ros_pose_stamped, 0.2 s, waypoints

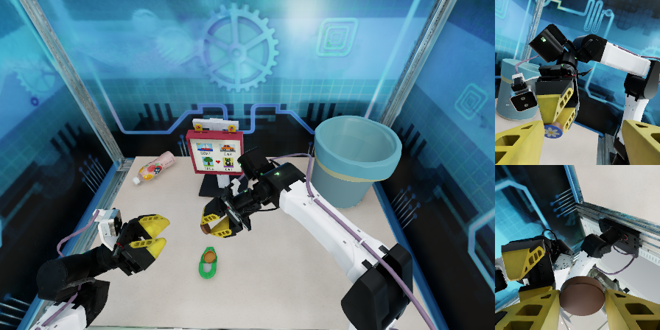R 246 44 293, -30 84 -46, -27 -54 -80, 31. L 202 131 341, 31 -91 28, -91 -21 35, 57. Camera -42 -63 807, 69 3 -72, 2 -100 -1
right_pose: {position: {x: 0.2464, y: 0.0438, z: 0.2926}, orientation: {x: -0.854, y: 0.046, z: 0.200, w: 0.479}}
right_gripper: {position: 0.0311}
left_pose: {position: {x: 0.2024, y: 0.1313, z: 0.3413}, orientation: {x: 0.546, y: -0.253, z: 0.555, w: 0.575}}
left_gripper: {position: 0.0575}

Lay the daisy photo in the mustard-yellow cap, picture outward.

right_pose: {position: {x: 0.2314, y: 0.0613, z: 0.3366}, orientation: {x: -0.831, y: 0.022, z: 0.197, w: 0.520}}
right_gripper: {position: 0.0000}
left_pose: {position: {x: 0.2023, y: 0.1317, z: 0.3414}, orientation: {x: 0.549, y: -0.252, z: 0.551, w: 0.575}}
left_gripper: {position: 0.0576}
